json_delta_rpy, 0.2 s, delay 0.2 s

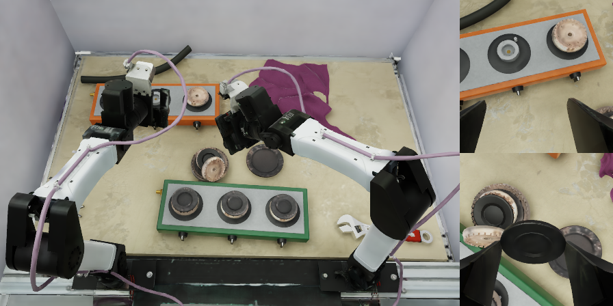R 331 4 151, 54 44 -72, 59 -80 -4, 69. L 402 234 184, 87 -19 -46, -21 -98 0, 87. Camera -175 32 962, 49 -1 -87, 1 -100 1

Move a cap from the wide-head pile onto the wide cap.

{"right": {"position": {"x": 7.5, "y": -14.2, "z": -10.2}, "rotation": {"roll": -4.3, "pitch": 6.1, "yaw": -0.8}, "grip": 0.64}, "left": {"grip": 1.00}}
